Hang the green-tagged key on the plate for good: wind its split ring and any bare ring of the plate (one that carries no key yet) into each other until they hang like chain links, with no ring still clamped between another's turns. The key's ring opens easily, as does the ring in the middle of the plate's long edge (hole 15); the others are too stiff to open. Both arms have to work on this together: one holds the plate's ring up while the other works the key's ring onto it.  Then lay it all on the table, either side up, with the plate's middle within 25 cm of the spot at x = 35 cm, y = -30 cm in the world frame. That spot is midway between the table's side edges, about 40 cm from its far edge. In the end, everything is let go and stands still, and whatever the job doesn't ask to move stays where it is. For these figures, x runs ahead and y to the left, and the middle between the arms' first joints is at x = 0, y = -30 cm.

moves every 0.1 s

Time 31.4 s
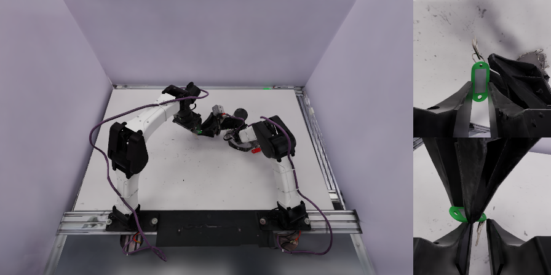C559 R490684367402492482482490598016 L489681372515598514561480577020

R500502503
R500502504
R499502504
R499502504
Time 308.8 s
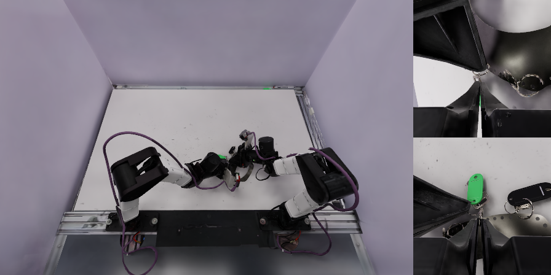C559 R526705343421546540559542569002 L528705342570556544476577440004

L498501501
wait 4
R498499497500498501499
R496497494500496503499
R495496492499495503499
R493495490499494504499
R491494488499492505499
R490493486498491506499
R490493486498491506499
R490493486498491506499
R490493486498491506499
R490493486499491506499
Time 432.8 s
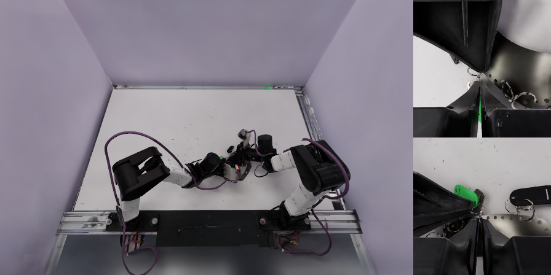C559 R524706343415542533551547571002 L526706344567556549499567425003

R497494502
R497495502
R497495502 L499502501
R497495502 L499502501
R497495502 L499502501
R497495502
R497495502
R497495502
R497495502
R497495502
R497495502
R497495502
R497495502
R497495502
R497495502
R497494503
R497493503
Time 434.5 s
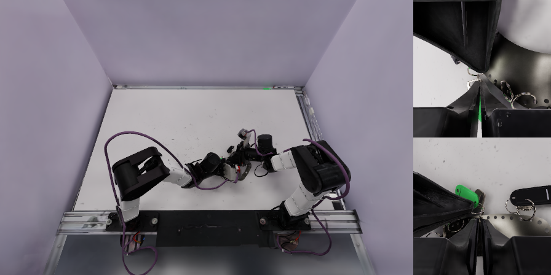C559 R524705343415542533551548571002 L526706344567556549499567426003

R497493504
R497493504
R497493503502499501499
R497493504503499502499 L500502500
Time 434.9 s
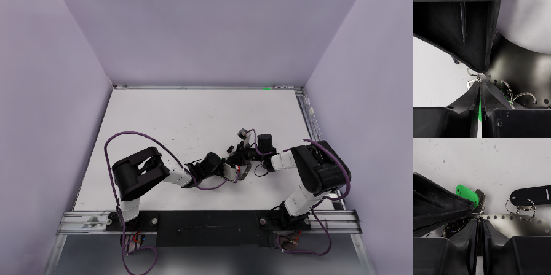C559 R524705343416543532552548571002 L526706344567556549499567426003

R497493503503499502499 L499502500
R497494503503499502499 L499502501
R497494503503499502499 L499502501
R497494504503499502499 L499502500
R497494503503499502499 L500502500
R497494503503499502499 L500502500
R497494503503499502499 L499502501
R497494503503499502499 L499502501
R497494503503499502498 L499502501
R497494503503499501499 L500502500
R497494503503499501499 L500502500
R497494503503499502499 L499502500
R497494503503499501499 L499502501
R498494503503499501499 L499503501
R498494503503499501499 L499503500
R497494503503499501499 L500503500
R497495503503499501498 L500503500
R498495503503499501499 L499503501
R498495503503499501499 L499503501
R497494502503498502498 L499503500
R496494501503498502499 L500503500
R496493500502497503499 L500503500
R495493499502496503498 L499503500
R495492498502496504499 L499503500
R494492496502495504499 L499503500
R494491495501495505499 L499503501
R493491494501494505499 L499503501
R493491494501494505498 L499503500
R493491494501494505499 L500503500
R493491494501494505499 L500503500
R493491494501494505498 L499503500
R493491494501494505498 L499503500
R493491494501494505498 L499503500
R493491494501494505499 L499503500
R493491494501494505499 L499503501
R493491494501494505498 L499503501
R493491494501494505498 L499503500
R493491494501494505499 L500503500
R493491494501494505498 L500503500
R493491494501494505498 L499503500
R493491494501494505498 L499503500
R493491494501494505498 L499503500
R494492496501495504498 L499503500
R495493497501496504498 L499503500
R496494498502497503498 L499502500
R497495500502498502498 L498502500
R497495501 L498502500
R498496502502499501498 L498502499
R499497504502500500498 L498502499
R500498505503501500498 L498502499
R500498505 L498502500
R501498505 L499502500
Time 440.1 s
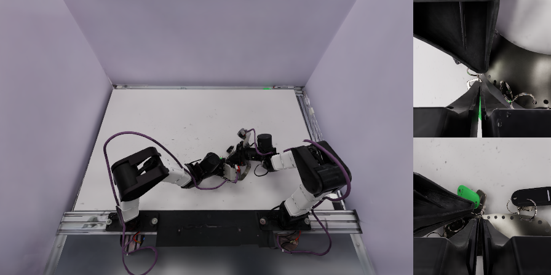C559 R524705343415542532551548571002 L526705344567555550500567426003

R501498505 L499502500
R501498505 L499502499
R501498505 L499502499
R501498505 L499502500
R501498505 L498502500
R500498505 L498502500
R500498505 L499502500
R501499505 L499502499
R501499504 L499502499
R501499504 L499502499
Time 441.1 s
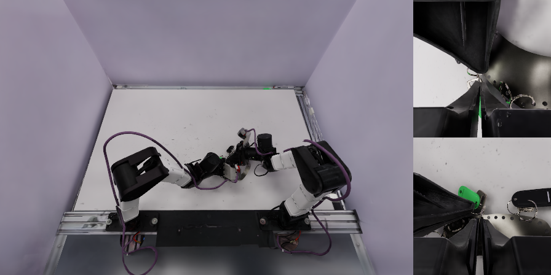C559 R523704344415542533551548572002 L526705344567555550500567426003

R501500503 L499503499
R501500503 L499503498
R501500502 L499504498
R501501502 L499504498
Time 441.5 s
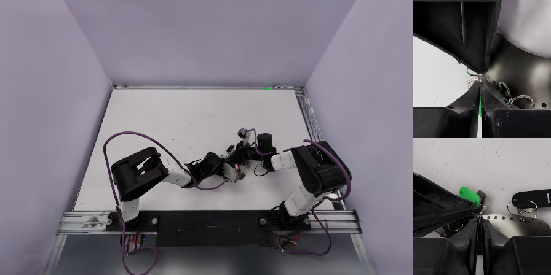C559 R523704344415541533551547572002 L526705344566555551501568426003

R501501502 L499504498
R501501502 L499504497
R501501502 L500504497
R501501501 L500504496
R501501501 L500505497
R501501501 L500504497
L499505497
R501501501 L500505497
L500505496
L499504496
L498503496
L497503496
L496502495
L496502494
R502502500 L496501494
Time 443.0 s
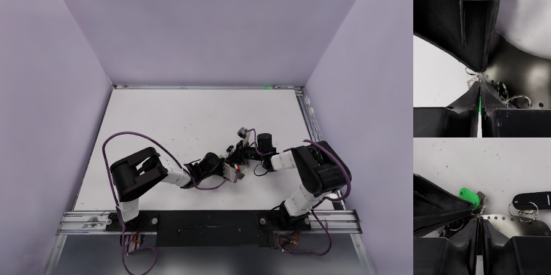C559 R523704344415540533550546573002 L525704344566555551501568427003

R502502500 L497501494
R502503500 L497501495
R502503500 L498502496
R502504500 L498502496
R503504500 L498502496
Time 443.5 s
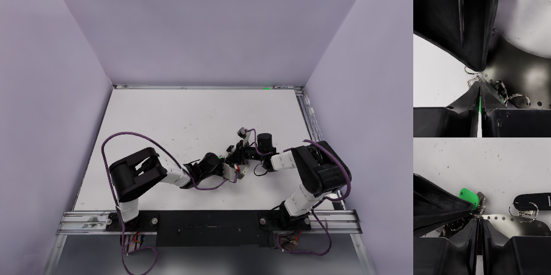C559 R523703344414540533550546573002 L525704344566555551501568426003

R503504500 L498502496
R502503500 L498502496
R504506501498503497498 L502496499
R505509501497504496498 L503494500
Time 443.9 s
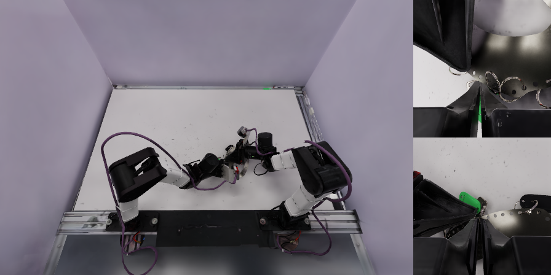C559 R522701344413537532547546575002 L523706343565558549498566425003

R506512500496504496498 L502494501
R506512500496504496498 L502495502
R506512499496504496498 L502495502
R505511499496503496498 L502495502
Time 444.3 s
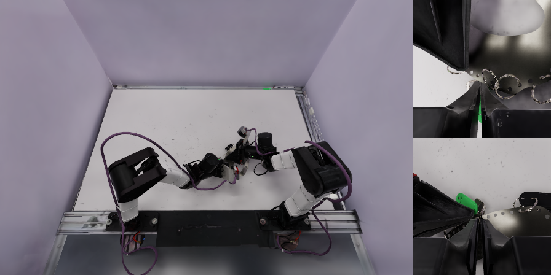C559 R522702345414538533549545574002 L524706342566558548497566425003

R505510497496502497498 L502495502
R503508496496501498498 L502495503
R502506497 L501495503
R501504498 L502495503
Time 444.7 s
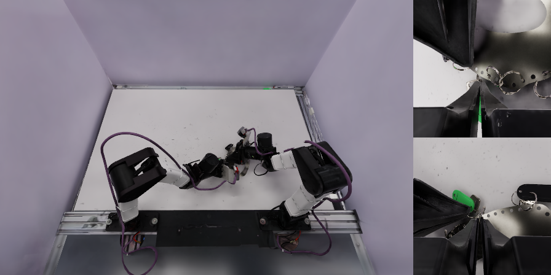C559 R523703345415541534551546572002 L524706342566558548497566425003

R501503498 L502495502
R501502499 L502495502
L502495502
L501495503
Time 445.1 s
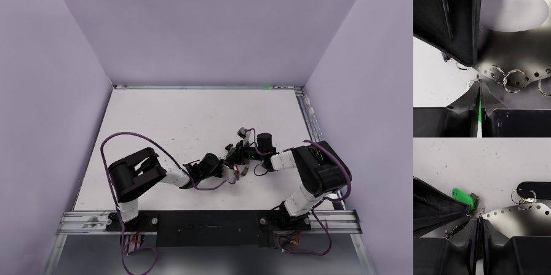C559 R523704344415541533551547572002 L524706342566558548498566425003

L501496503
L501496502
L502497502
L502497502
L501498502
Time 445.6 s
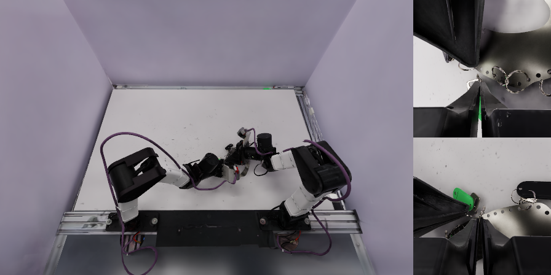C559 R523704344415542533551547572002 L524706342566557548498566425003

L501498502
L500499501
L500499501
hold
hold
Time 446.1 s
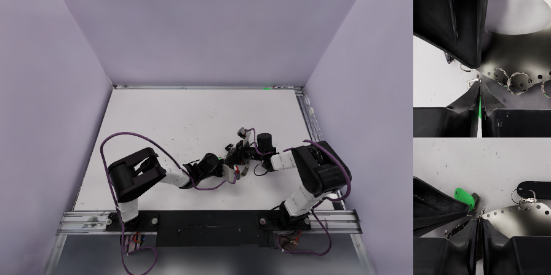C559 R523704344415541533551547572002 L524705342567557549498566425003

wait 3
L501500500
L502499501
L502499501
L503499502
L504499502
L504499502
L504499502
L504499502
L504499502
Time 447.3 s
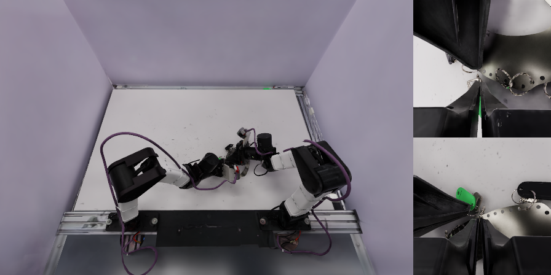C559 R523704344415541533551547572002 L525705343567556549499567425003

L503500502
L501503501
L499505499
L498506499
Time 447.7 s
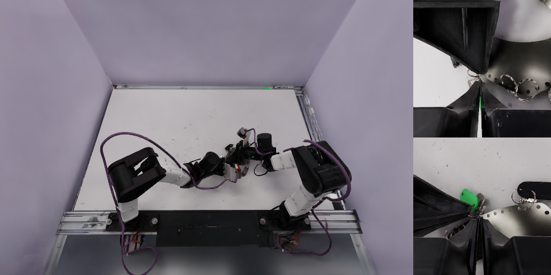C559 R523704344415541533551547572002 L526703344567555549500567426003

L498506499
L498505499
L499504499
L499504499
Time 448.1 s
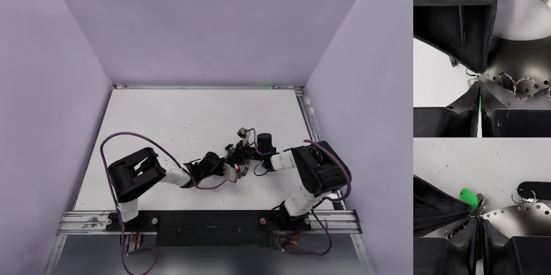C559 R523704344415541533551547572002 L525704343567556549499567425003

L499503499
L500502500
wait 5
L501500501
L501501501
L502501502
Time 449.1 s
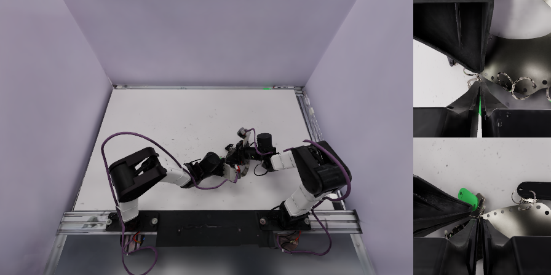C559 R523704344415541533551547572002 L525705343566557549499566425003

L502502502
L503502502
L503502502
R499499499 L502502501
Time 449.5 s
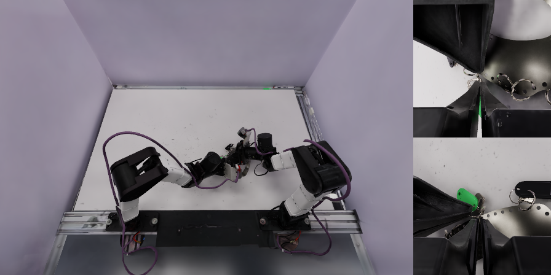C559 R524704345416542534552547572002 L526705344566557549499567425003

R499499499 L501502500
R498499498 L501502500
R498499498 L501502500
R498499498
R498499498
R498498498
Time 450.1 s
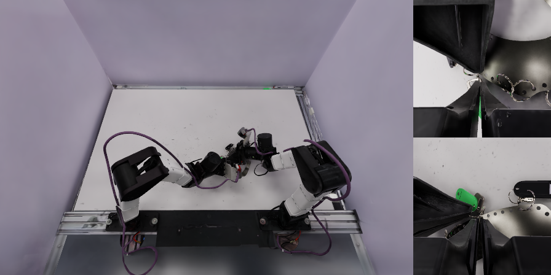C559 R524704345416542534552546571002 L526705344566556549499567425003

R498498498
R498498498
R498498498
R498498498
R498498498
R498498498
R498498498
R498498498
R498498498
R498498498
R498498497
R497497496500497502498
R497496495500497502498
R496496494500496503498
R495495493500495503498
R495494492499495504498
R495494492499495504498
R495494492499495504498
R495494492499495504498
R495494492499495504498
R495495492499495504498
R495495492499495504498
R495495493499495504498
R495495493500495504498
R495495493500495504498
R495495493500495503498
R495494494500495503498
R495494494500495503498
R495494494500495503498
R495494494500495503498
R495494494500495503498
R495494494500495503498
R495494494500495504498
R495494494500495504498 L500501500
R495494494500495503498
R495494494500495503498
R495495494500495503498 L500501501
R495495494500495503498
R495494494500495503498 L501501501
R495495494499495503498 L501501501
R495495494499495503498 L501501501
R495494494499495504498 L501501502
R495494494500496504498 L501501502
R495494494500496504498 L501501501
R495494494500495504498 L501501501
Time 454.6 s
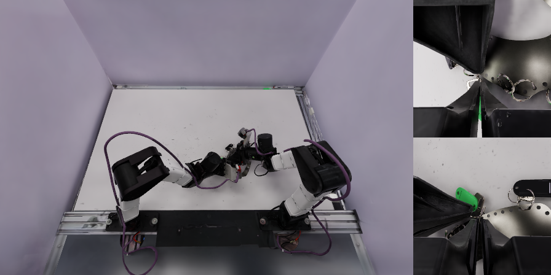C559 R524705344416542534552547571002 L526706344567556549499566425003

R494494494500495504498
R494494494500495504498 L501501502
R494494494500495504498 L501501502
R494494494500495504498
R494494494499495504498 L501501502
R494494494500495504498
R494494494500495504498
R494494494500495504498
R494494494500495504498
R494494494500495504498
R494494494500495504498
R494494494500495504498 L500500503
R494494494500495504498 L500499504502498500497
R494494494500495504498 L500498505502498500497
R494494494500495504498 L500497505502497500497
R494494494500495503498 L499496507503496500497
R494494494500495504498 L499495508503496499497
R494494494500495504498 L499495508503496499497
R494494494500495504498 L498496509503496500497
R494494494500495504498 L499496507503496500497
R494494494500495504498 L499496507503496500497
R494494494500495503498 L499496507503496500497
R494494494500495503498 L499496508503496500497
R494494494500495504498 L499496508503496500497
R494494494500495504498 L499496508503496500497
R494494494500495504498 L499496508503496500497
R494494494500495503498 L499495508503496499497
R494494494500495503498 L499496508503496500497
R494494494500495504498 L499496508503496500497
R494494494500495504498 L499496508503496500497
R494494494500495504498 L499496508503496500497
R494494494500495504498 L498496508503496500497
R494493493499495504498 L499495508503496499497
R493493493499494504498 L499495509503496499497
R493492492499494505498 L499494509504496499497
R492492491499493505498 L499494509504495499497
R492491490499493505498 L499493509504495499497
R491491489499492506498 L499493509504495499497
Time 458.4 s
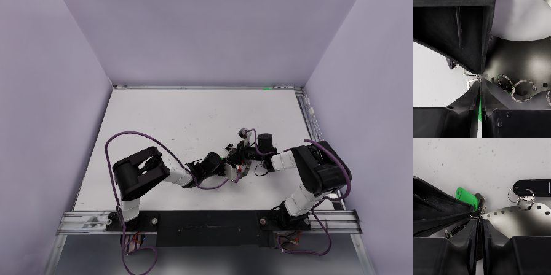C559 R524705345416542534552547571002 L527706344567556549499567426003

R491491489499492506498 L499493509504495499497
R491491490499492506498 L499493509504496499497
R492491490499492506498 L499493509504496499497
R492491490499492506498 L499493509503496498497
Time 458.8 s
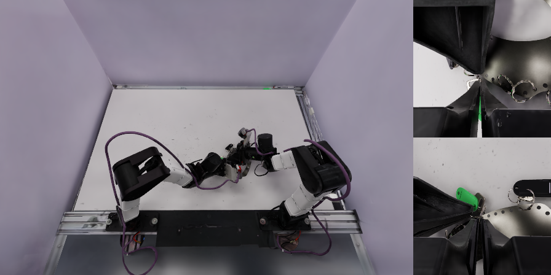C559 R524705344416542534552547571002 L527706344567556550499567426003

R491491490499492506498 L499493509503496499497
R491491490499492505498 L499494509503496499497
R491492490499493505498 L499494509503496499497
R491491490499493505498 L499494509503496499497
R491492490499493505498 L499493509503496499497
R491491490499493505498 L499494509503496499497
R491492490499493505498 L499494509503496499497
R491491490499493505498 L499494509503496499497
R491491490499493505498 L499494509503496499497
R491492490499493505498 L499494509503496499497
R491492490499493505498 L499494509503496499497
R491491490499493505498 L499493510504496499497
R491491490499493505498 L498492510504495499497
R491492490499493505498 L498492511504495498497
R491492490499493505498 L498492512504494498497
R491492490499493505498 L498491512505494498497
R491492490499493505498 L498491512505494498497
R491492489499493505498 L498491512505494498497
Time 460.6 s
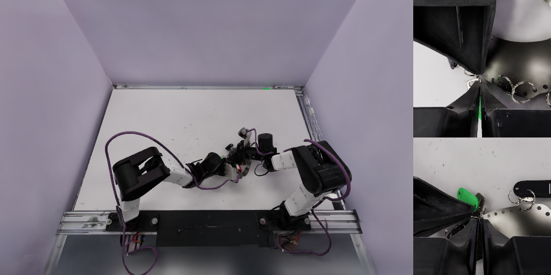C559 R524704345416541534552546572002 L527705344566555550500568426003

R491492489498493505498 L498491512505495498497
R492492489498493505498 L498492511504495498497
R492493489498493505498 L498492511504495498497
R492493489498493505498 L498492511504495498497
R492493489498493505498 L498492511504495499497
R491493489498493505498 L498492511504495499497
R492493489498493505498 L498492511504495499497
R492493489498493505498 L498492511504495498497
R492493489498493505498 L498492511504495498497
R491493489498493505498 L498492511504495499497
R492493489498493505498 L498492511504495499497
R492493489498493505498 L498492511504495499497
R492493488498493505498 L498492511504495499497
R492493489498493505498 L498492511504495498497
R492493488498493505498 L497492511504494499497
R492494487497493505498 L497491512505494498497
